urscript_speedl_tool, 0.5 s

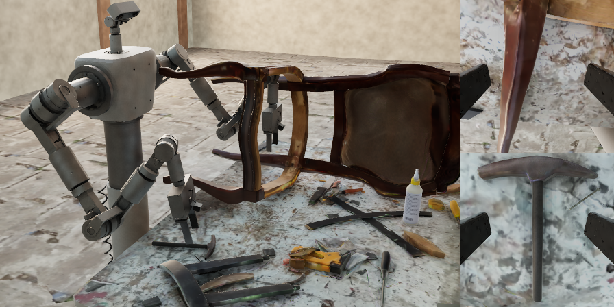R -127 814 1474, 20 98 -2, -12 0 -99, 94. L 185 731 2108, 2 100 0, -34 1 -94, 94. Camera 874, 0 34 94, 100 0 0

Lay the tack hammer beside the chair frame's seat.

speedl(in_tool([-0.039, 0.003, 0.032, 0.00, 0.01, 0.00]), a=5) # right
rq_move(74) # right
speedl(in_tool([0.000, 0.000, 0.000, 0.00, 0.00, 0.00]), a=5) # left
rq_move(0) # left
